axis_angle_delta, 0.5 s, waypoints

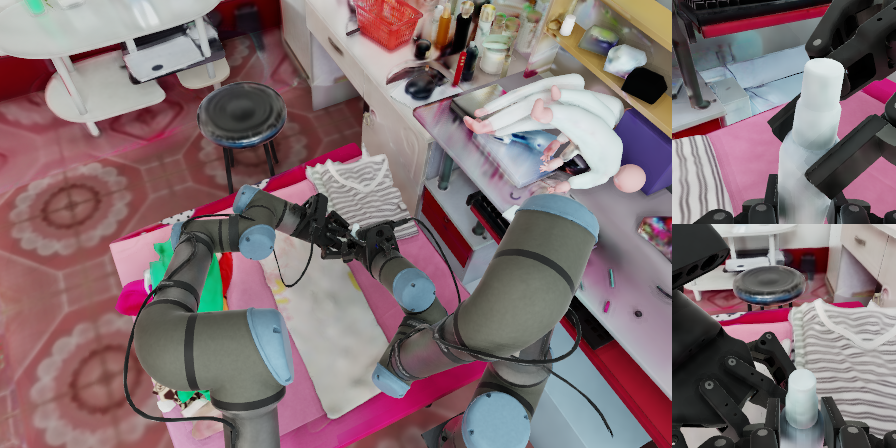R 526 -284 404, 87 -4 -50, -5 -100 0, 30. L 527 -288 353, -47 -74 -49, -85 53 1, 31. Camera -106 75 1469, 52 -25 -81, -44 -90 0

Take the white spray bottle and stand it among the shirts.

right position: -3.0 -0.2 1.5; rotation: -0.29 0.35 -0.89 1.3; gripper: 4.8
left position: -0.1 -0.2 0.1; rotation: -0.98 0.09 -0.17 0.2; gripper: 0.0
